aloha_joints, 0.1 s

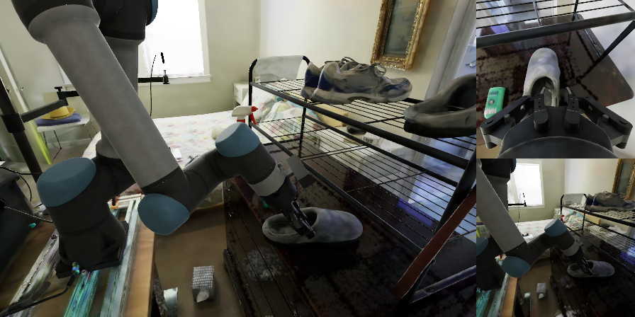R joints -219 -74 136 -184 -74 -24, 523 -166 74, 56 -11 -82, -19 -98 0, 42. Camera 268 -540 473, 22 87 -45, 97 -26 -3
[-3.824, -1.283, 2.374, -3.213, -1.299, -0.414, 0.49]

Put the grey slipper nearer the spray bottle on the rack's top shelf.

[-3.815, -1.246, 2.361, -3.240, -1.305, -0.407, 0.49]
